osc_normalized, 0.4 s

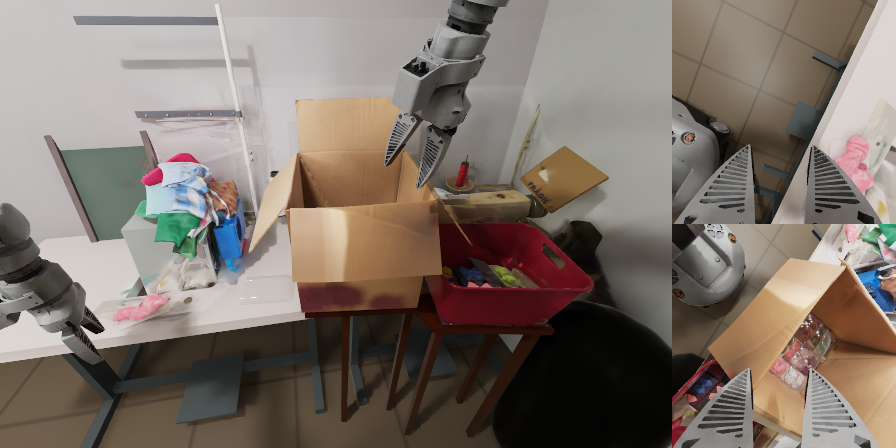R 557 -109 449, 28 14 -95, 70 65 31, 72. L 425 585 84, 8 0 -100, 84 54 6, 75. Base. Camera 50 27 653, 84 0 -54, 0 -100 -1

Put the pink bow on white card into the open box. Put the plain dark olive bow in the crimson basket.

[0.000, 0.000, 0.000, 0.000, 0.000, 0.000, -0.21, 0.000, 0.000, 0.000, 0.000, 0.000, 0.000, -0.23, 0.128, 0.012, 0.000]
